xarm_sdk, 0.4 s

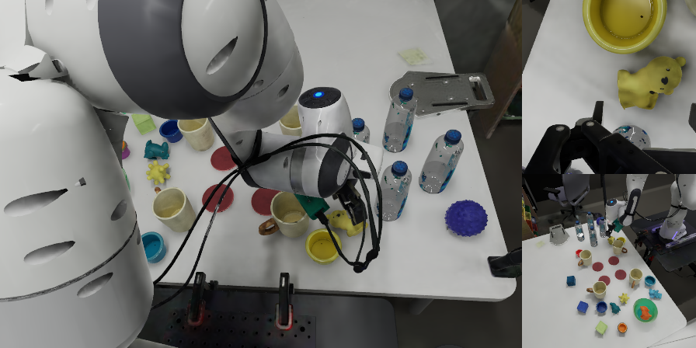R 397 -237 102, -10 -15 -98, 86 48 -16, 80. Camera 16 -196 856, 53 18 -83, 8 -98 -17
arm.set_servo_cartesian([396.7, -237.5, 101.5, -170.8, 4.8, 120.2])
arm.set_gripper_position(779)

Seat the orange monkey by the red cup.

arm.set_servo_cartesian([401.8, -181.4, 148.1, -170.2, 2.3, 127.1])
arm.set_gripper_position(778)
